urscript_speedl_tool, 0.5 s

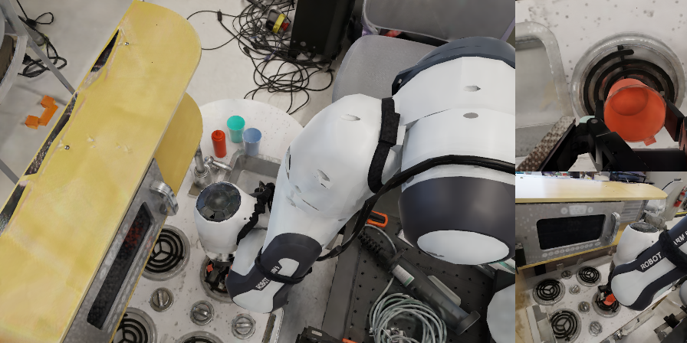R -63 969 300, 0 100 0, -41 0 -91, 58. Camera 1090, 0 88 48, 100 0 0

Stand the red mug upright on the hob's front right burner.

speedl(in_tool([-0.002, 0.002, -0.001, 0.00, 0.00, 0.00]), a=5)
rq_move(22)
